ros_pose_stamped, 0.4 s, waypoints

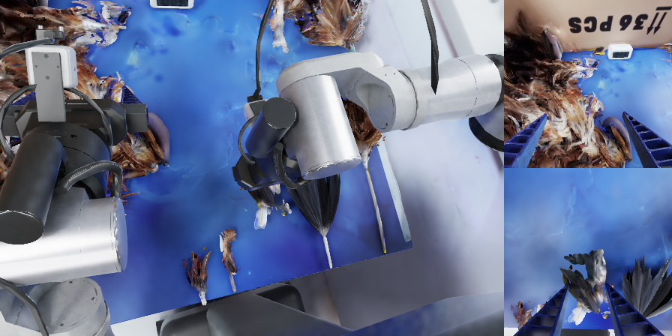R 271 -36 64, 1 0 -100, 3 -100 0, 50. L 437 215 185, 80 -14 -59, -16 -99 1, 103. Camera 182 160 711, 17 -27 -95, -26 -94 22
right_pose: {position: {x: 0.2715, y: -0.0355, z: 0.0638}, orientation: {x: 1.000, y: 0.013, z: 0.004, w: 0.002}}
right_gripper: {position: 0.0496}
left_pose: {position: {x: 0.4373, y: 0.2152, z: 0.1854}, orientation: {x: 0.888, y: -0.070, z: 0.453, w: 0.041}}
left_gripper: {position: 0.1034}

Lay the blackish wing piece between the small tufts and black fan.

right_pose: {position: {x: 0.1984, y: -0.0278, z: 0.0592}, orientation: {x: 0.996, y: 0.086, z: 0.003, w: 0.002}}
right_gripper: {position: 0.0083}
